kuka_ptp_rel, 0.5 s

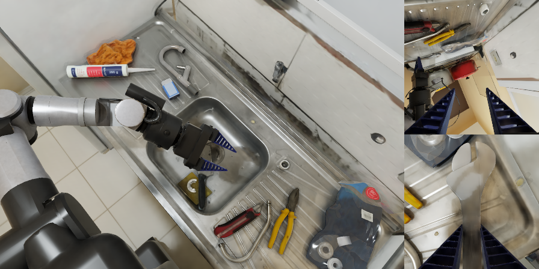R joints -40 -65 50 -143 -44 99 16, 274 -231 41, 32 -16 -93, -46 -89 -1, 28. L joints -8 86 -15 -123 143 25 6, 382 133 221, 45 -80 -39, 87 32 37, 53. Camera 197 30 925, 24 27 -93, 75 -67 0

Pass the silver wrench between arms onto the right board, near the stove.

R: PTP_REL {A1 -1.99, A2 -0.99, A3 6.10, A4 1.88, A5 2.48, A6 -4.24, A7 1.86}
R: GRIP(0.0)
L: PTP_REL {A1 -0.04, A2 0.06, A3 0.09, A4 0.21, A5 0.53, A6 0.39, A7 -0.26}
L: GRIP(53.8)
